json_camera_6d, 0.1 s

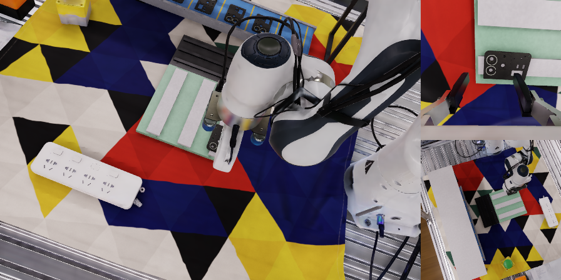R 32 11 800, -16 44 88, 25 -85 47, 65. Camera 743, 18 -45 -87
{"arm": {"position": [0.032, 0.011, 0.800], "rotation": [-0.955, -0.297, -0.023, 0.251, -0.846, 0.471], "gripper": 0.065}}

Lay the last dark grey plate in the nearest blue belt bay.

{"arm": {"position": [0.029, 0.004, 0.799], "rotation": [-0.998, -0.066, -0.024, 0.053, -0.926, 0.374], "gripper": 0.066}}
